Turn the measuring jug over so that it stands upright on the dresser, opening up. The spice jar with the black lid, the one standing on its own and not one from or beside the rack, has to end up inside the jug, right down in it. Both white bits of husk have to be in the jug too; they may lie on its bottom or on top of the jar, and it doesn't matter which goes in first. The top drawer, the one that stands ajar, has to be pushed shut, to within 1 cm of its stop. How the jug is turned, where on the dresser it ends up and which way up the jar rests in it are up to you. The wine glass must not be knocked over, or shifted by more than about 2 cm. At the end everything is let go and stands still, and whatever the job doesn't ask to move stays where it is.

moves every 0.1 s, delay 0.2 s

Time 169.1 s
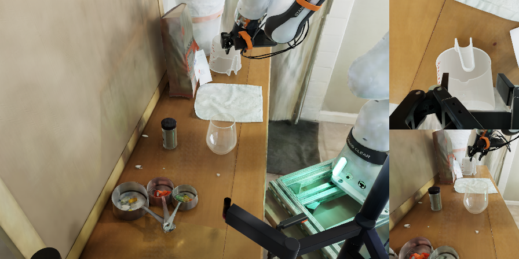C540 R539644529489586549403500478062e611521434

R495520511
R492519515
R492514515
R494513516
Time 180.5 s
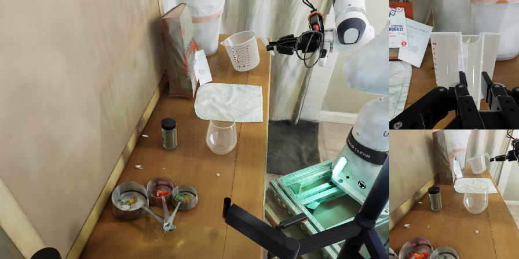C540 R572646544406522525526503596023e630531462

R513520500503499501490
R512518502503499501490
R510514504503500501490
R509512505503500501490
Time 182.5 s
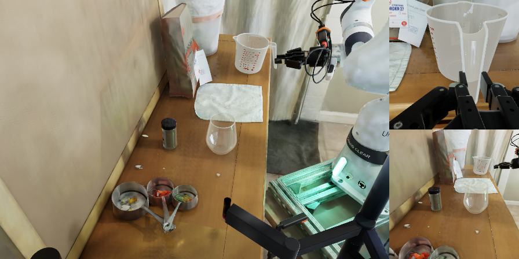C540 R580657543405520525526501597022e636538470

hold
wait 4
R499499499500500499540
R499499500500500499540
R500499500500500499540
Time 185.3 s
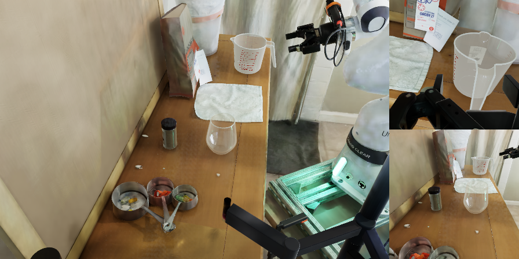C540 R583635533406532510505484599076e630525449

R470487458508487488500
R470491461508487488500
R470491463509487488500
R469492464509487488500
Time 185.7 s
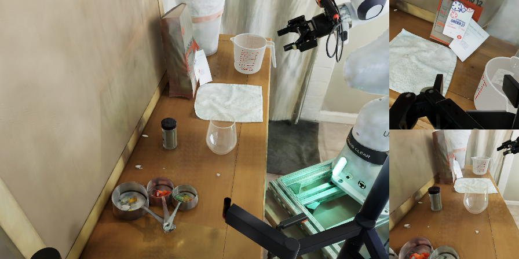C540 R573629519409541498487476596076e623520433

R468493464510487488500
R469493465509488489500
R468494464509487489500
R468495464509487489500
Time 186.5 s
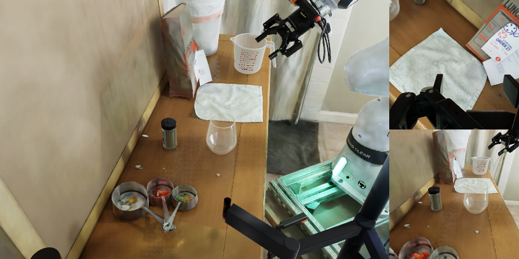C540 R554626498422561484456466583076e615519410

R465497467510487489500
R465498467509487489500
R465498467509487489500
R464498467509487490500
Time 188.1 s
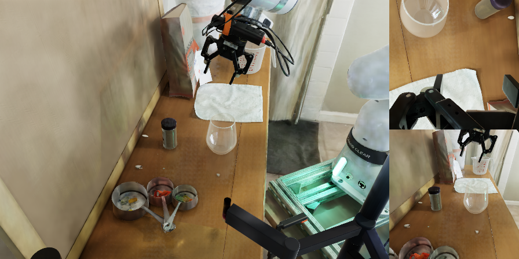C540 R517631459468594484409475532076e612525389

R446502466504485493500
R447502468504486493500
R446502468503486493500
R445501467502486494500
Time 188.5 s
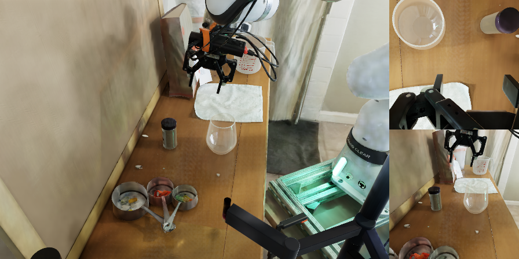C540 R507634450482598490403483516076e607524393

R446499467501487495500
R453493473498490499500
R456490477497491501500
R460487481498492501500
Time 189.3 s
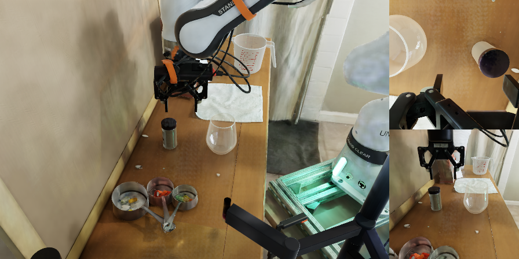C540 R492643438498600498400498497076e594525404

R471485488500493501500
R471484487499493502500
R471484487499493502500
R471483487498494502500
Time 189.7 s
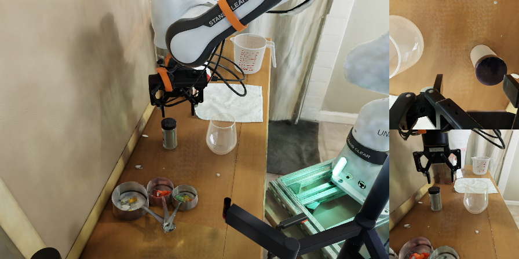C540 R490646436502600501400503494076e589527400

R473481488497495503500
R474479489497495504500
R475478490496495504500
R476477489496496504500
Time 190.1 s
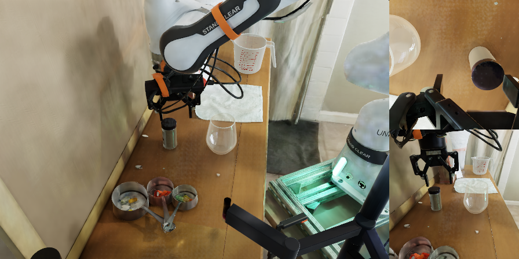C540 R489647435505600503400505492076e587529397

R476477489495496505500
R476477489495496505500
R479479490496497504500
R485484493497498503500
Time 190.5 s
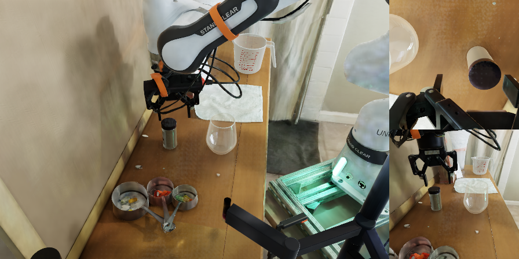C540 R487646435504600503401504490076e586530396

R492490495
R498496497
hold
R503501499
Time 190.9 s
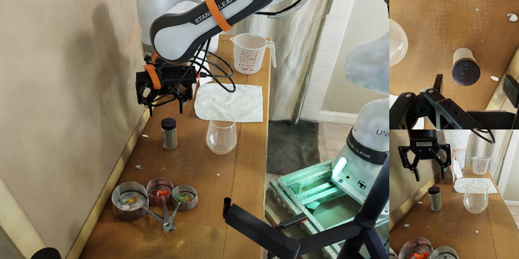C540 R482642433501600501401501488076e586530397

R503501499
R502501499
R503501499
R503501499
R502501500
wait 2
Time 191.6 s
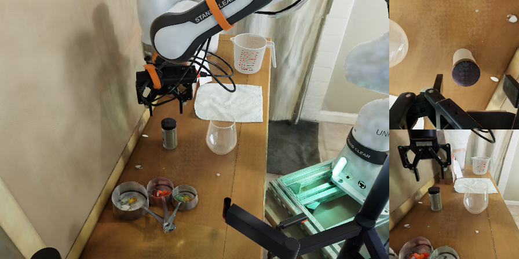C540 R482642433501600500401501488076e586530397

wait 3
R500509503
R500516505
R500520507501499501500
R499521509
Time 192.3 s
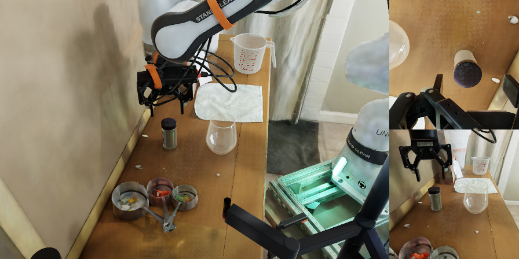C540 R483642432501600499401501488076e586530397

R498516509
R497515508503500501500
R496513507503500501500
R496514506503500501500
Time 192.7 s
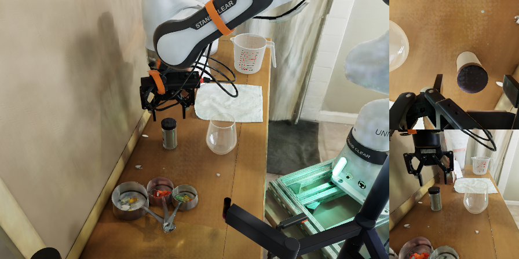C540 R484647433501600498401500488076e585530398

R496515506
R496515506
R495514507
R495511507
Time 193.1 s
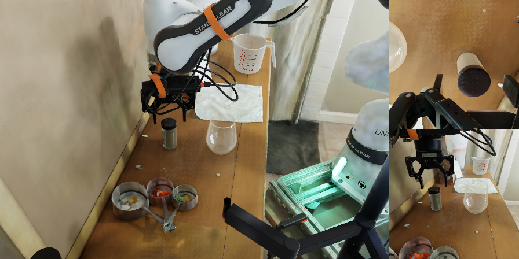C540 R484649433500600498401500488076e584531397

R495508507
R495506506
R495505505
R496504505
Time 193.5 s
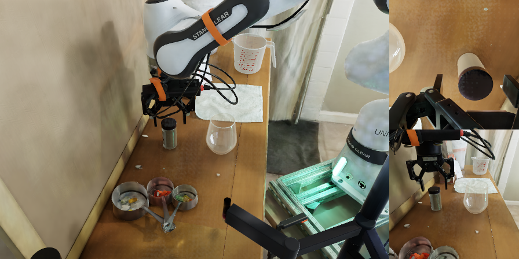C540 R484652434500600499401500488076e583532396

R497502504
R497501502
R497499501
R497498500
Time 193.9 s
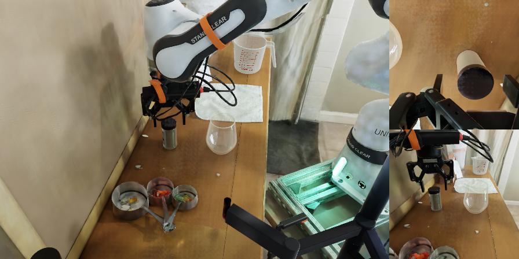C540 R484653435500600500401500488076e582533395

R498498499
R500498499
hold
R502499499
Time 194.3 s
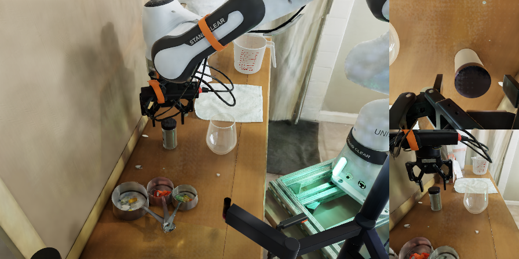C540 R483653435499600501401500488076e581533394

R502499499
R502499499
R502499499
R502499499
R502499499
R502499499
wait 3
R500499500500500500460
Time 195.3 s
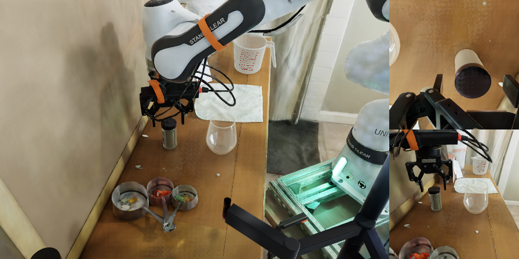C540 R483653435500600501401500488076e581533394

R500499500500500500460
R500499500500500500460
R500499500500500500460
R500499500500500500460
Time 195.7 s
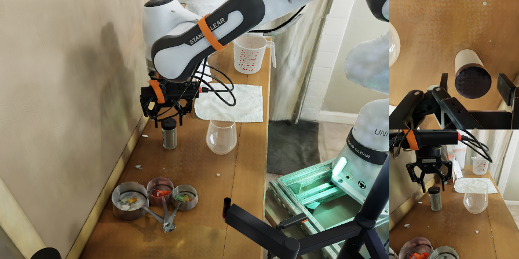C540 R483653435500600501401500488060e581533394

R500499500500500500460
R500499500500500500460
R500499500500500500460
R500499500500500500460
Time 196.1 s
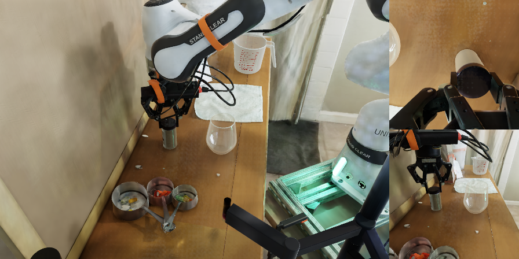C540 R483653435500600501401500488043e581533394

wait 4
R504478504500499500490
R508456509500498500490
R518442520500496500490
R527439527498496500490
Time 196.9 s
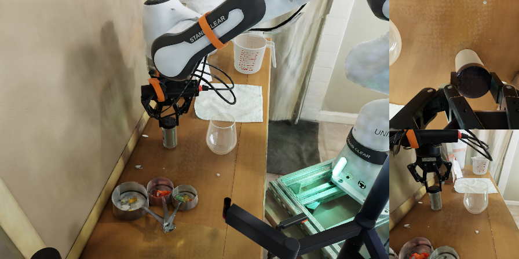C540 R484650436500600502401501487043e583532395

R533452529497497500490
R535467527496497500490
R535480524496497500490
R525492513497497500490
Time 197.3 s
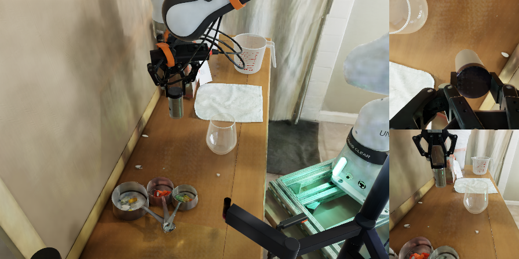C540 R489631447500600503402501483043e593526402

R523493514499496500490
R524491519501496500490
R527486527503495500490
R522487523503496500490
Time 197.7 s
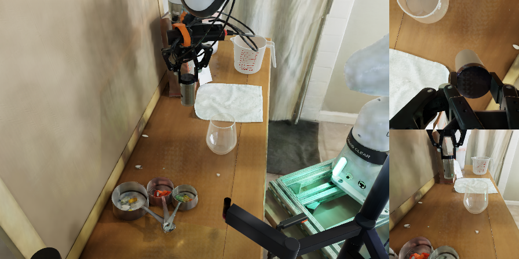C540 R498627454500600498402499481043e601522409

R523486524504497500490
R524486525504497501490
R528484529504496501490
R523487523504497501490
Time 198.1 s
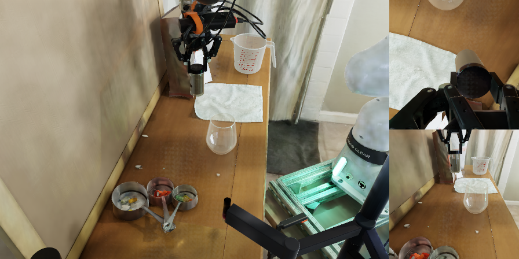C540 R504623462501600497402500478043e603521409

R525487525504497501490
R526488525503497501490
R529487529503496500490
R523489522503497501490
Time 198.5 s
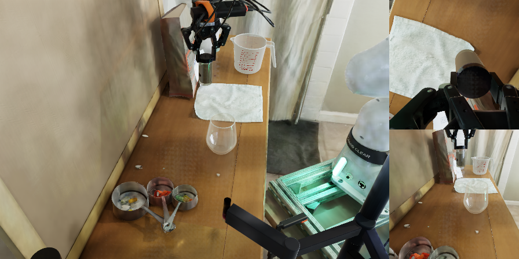C540 R511619472500600497403500475043e604521407

R524489524503497501490
R525489527504497500490
R529488532504496500490
R525491526504497500490
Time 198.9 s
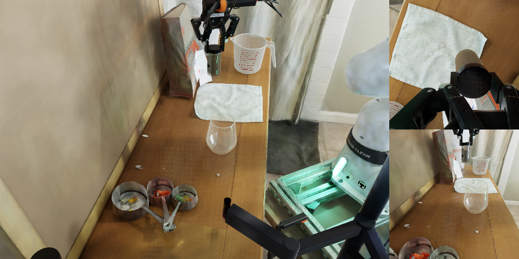C540 R517617480500600497404499473043e606521407

R526491529504496499490
R527491532504496499490
R530491536504496498490
R524492529503496499490
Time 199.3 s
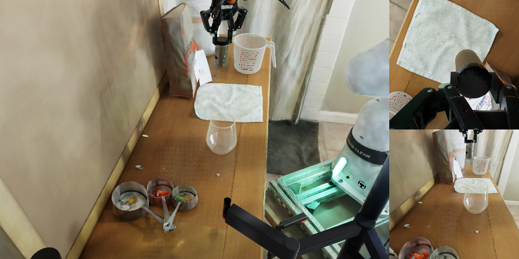C540 R524614489499600497404498471043e606520408

R522492531503496499490
R521492533502496499490
R522492539502495499490
R517493532502496500490
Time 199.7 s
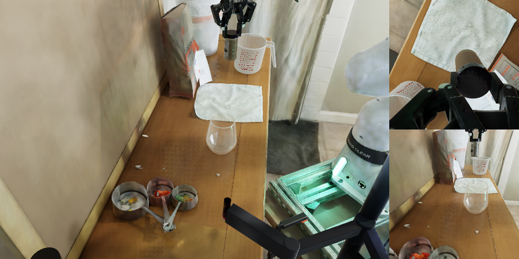C540 R531613499500600498405499468043e607520411

R517494533501496500490
R517495535501496500490
R519495540502495500490
R515495532502496500490
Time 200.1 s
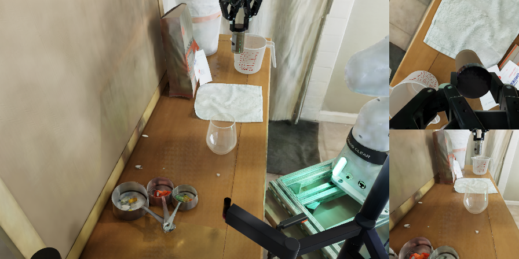C540 R538612508500600498406499466043e608520415

R514497534501496500490
R514498537502495500490
R515498542502495500490
R511498535502496500490
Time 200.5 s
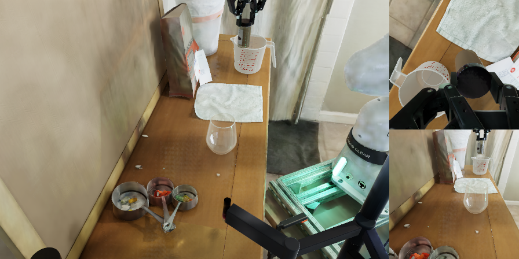C540 R544612518500600498407499463043e609520422

R510500537502496501490
R510502539502495501490
R510503542502495500490
R507502537502496501490
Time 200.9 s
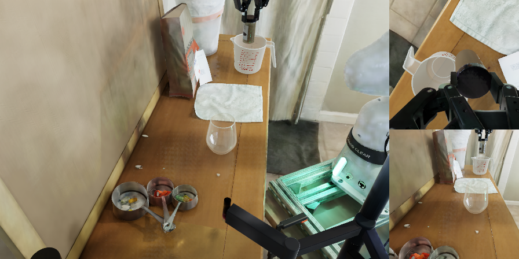C540 R550613529501600498408500461043e610520430

R504503534502496501490
R501503530502496501490
R500502527503496501490
R499501523503496501490
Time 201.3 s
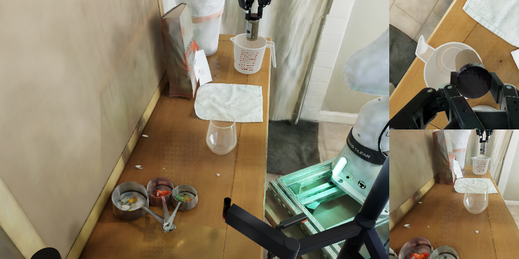C540 R554615539501600497409500459043e612522439

R498500520503497501490
R498499517503497501490
R497498516503497501490
R498498514503497500490
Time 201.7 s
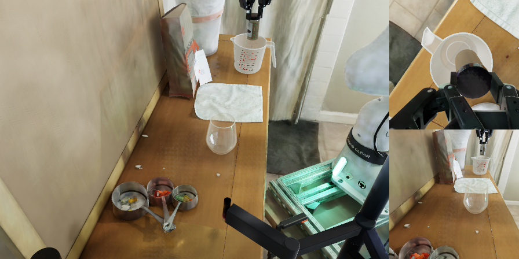C540 R555618544501600497410499457043e613523445

R498498514503497500490
R498498513503497500490
R497497510503498500490
R497495507503498501490
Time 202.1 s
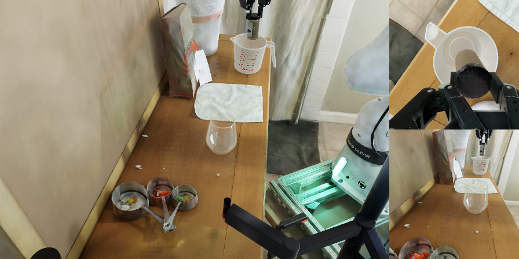C540 R556619547501600497410499456043e614524448

R496494505503498500490
R496494504503498500490
R496494503503498500490
R496494502503498500490
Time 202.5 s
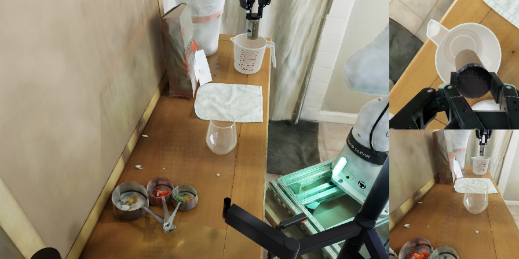C540 R556619549500600497410499456043e614525450

R496495502503498500490
R497496501503498500490
R497497500
R499498499
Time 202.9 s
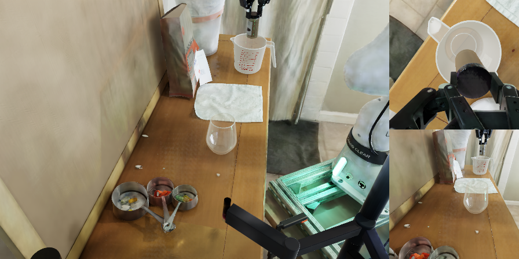C540 R556618550500600498411499455043e614525450

R501498498
R502499498
R503500498
R503502498
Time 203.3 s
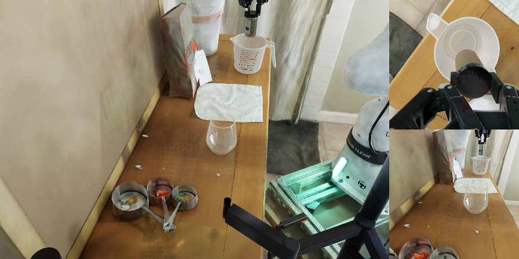C540 R554618550500600499411500454043e614525450

R503502498
R502502499
R502501499
hold
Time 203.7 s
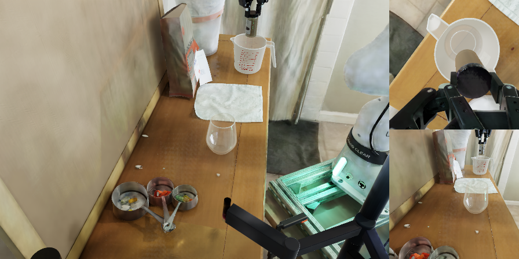C540 R555618550501600500411500454043e614525449

hold
hold
hold
hold
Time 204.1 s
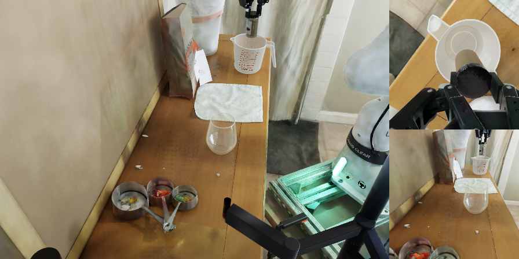C540 R555618550501600500411501454043e614525449

hold
R499515499
R498530498
R498539498
R498547499
R497551501
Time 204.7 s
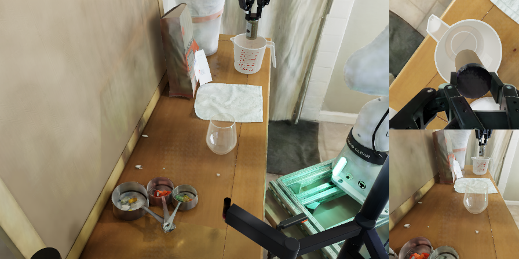C540 R555621549500600500411501454043e614525449

R496549502
R494547502
R492541502
R491535502
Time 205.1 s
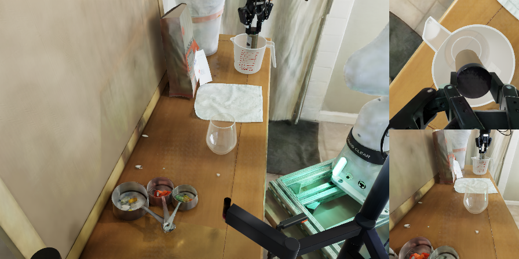C540 R557634548500600500412500453043e615526452

R491529502500503500490
R492524502500503500490
R493520502500503499490
R493517502500503499490
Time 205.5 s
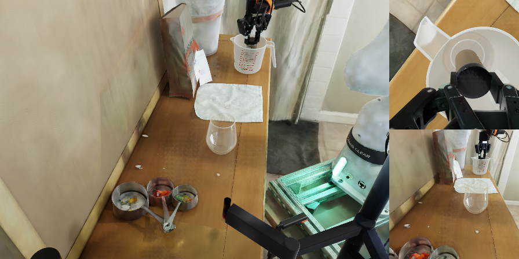C540 R557644548500600500412500452043e615528457

R492516502
R492516502
R492516502
R493516502
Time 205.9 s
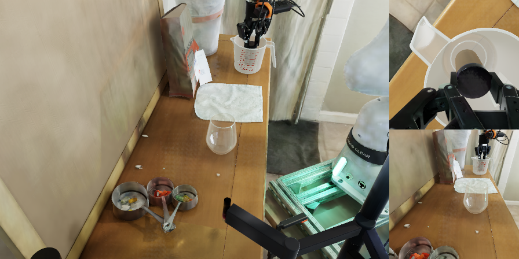C540 R557647549500600500412500453043e615529458

R493513502
R493510501
R492508501
R492506501
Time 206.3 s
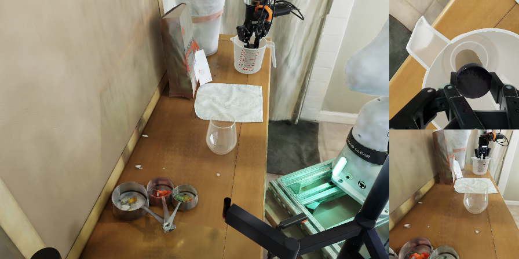C540 R557650549499600500412499453043e615530460

R492506501
R493506501
R493506502
R495504503
